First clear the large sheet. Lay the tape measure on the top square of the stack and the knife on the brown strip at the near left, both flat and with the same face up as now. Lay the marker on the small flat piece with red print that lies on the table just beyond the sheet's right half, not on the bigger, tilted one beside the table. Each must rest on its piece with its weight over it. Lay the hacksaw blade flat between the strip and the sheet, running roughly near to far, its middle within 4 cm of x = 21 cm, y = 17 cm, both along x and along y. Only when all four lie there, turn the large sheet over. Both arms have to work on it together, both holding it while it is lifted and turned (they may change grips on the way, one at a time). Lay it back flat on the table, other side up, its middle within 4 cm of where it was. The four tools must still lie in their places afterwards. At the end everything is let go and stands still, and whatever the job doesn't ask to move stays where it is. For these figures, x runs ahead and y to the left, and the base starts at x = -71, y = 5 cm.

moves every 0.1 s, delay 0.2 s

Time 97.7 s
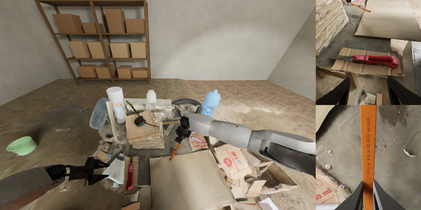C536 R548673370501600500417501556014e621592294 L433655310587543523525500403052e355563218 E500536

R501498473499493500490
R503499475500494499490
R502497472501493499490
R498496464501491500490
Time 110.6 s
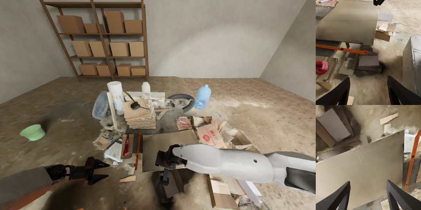C537 R506657315476593526405472515051e625605279 L433655304587543523526500403052e356563212 E500536

B481492500
B481493500
B481493500
B481493500
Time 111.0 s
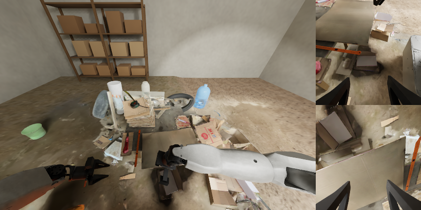C537 R505658317476593526405472516051e624606281 L432656307587543523525500403052e354564215 E500536

B481492500
B481492500
B481492500
B481492500
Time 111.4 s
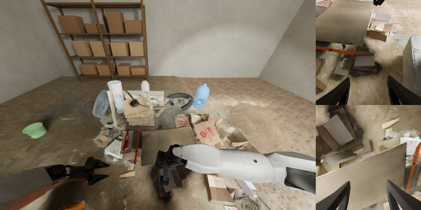C536 R507656320476593526405472516051e626603284 L434653309587543523526500403052e356561218 E500536

B481492500
B481493500
B481493500
B481493500
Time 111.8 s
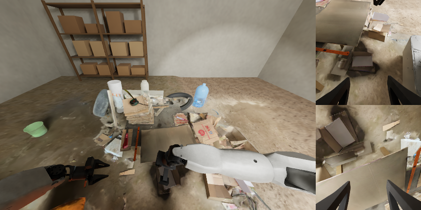C536 R507657319476593526405472515051e626604283 L434654308587543523526500403052e357562216 E500536

B481492500
B481492500
B481492500
B481492500
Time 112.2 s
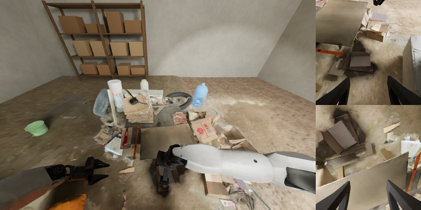C536 R506657320476593527406472516051e624605283 L433655310588543522525500403052e354563219 E500536

B481492500
B481492500
B481493500
B481493500
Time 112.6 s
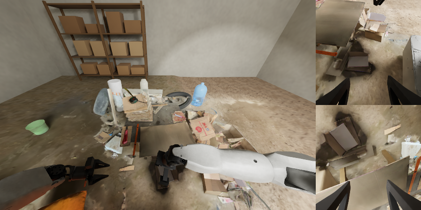C536 R506656321476593526405472516051e626603285 L434653310587543523526500403052e356562219 E500536

B481493500
B481492500
B481492500
B480492500
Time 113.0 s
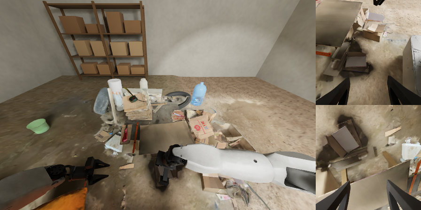C535 R507655324476593526405472516051e626603288 L434653313587543523526500403052e357561221 E500536

B480492500
B480492500
B481492500
B481492500
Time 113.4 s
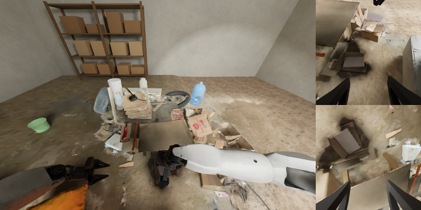C536 R505659319476593526405472515051e625606284 L433657308587543524526500404052e356565215 E500536

B481493500
B481493500
B481493500
B481492500
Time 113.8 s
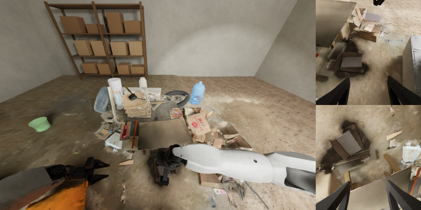C536 R506654320476593526405472515051e625601285 L433652309587543523526500403052e355560217 E500536

B486494500
B490496500
B495497500
hold
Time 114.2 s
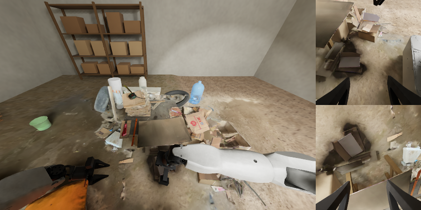C536 R505657320476593526405472515051e624605284 L432655308587543524526500403052e355563216 E500536

hold
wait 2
R500500502502501502500 L503502503499498497500
R500501504503503503500 L505503505498495494500
R502504506504505505500 L510506508496492490500
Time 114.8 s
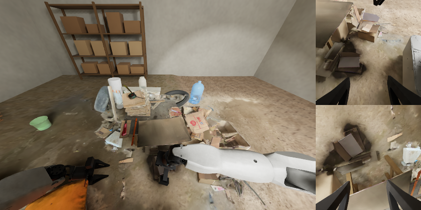C536 R506660320476593527406471515051e626607284 L434657309587542524526500404052e357566217 E500536

R503506508504506506500 L515508510494490488500
R505507511506507507500 L517510513494488486500
R505508513507508508500 L517509512494488485500
R505508513507509509500 L517510512494488485500
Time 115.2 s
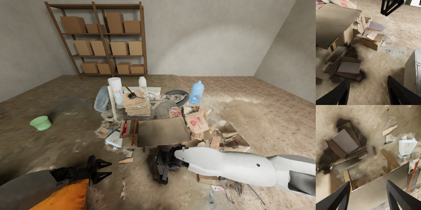C536 R506661323470589535409462519051e628609281 L437659313589532533538490408052e357570219 E500536

R506509512507509509500 L517511512494488485500
R506510513507509509500 L518510513494488485500
R506510513507509509500 L518511512494488485500
R506510513507509509500 L518510511494488485500
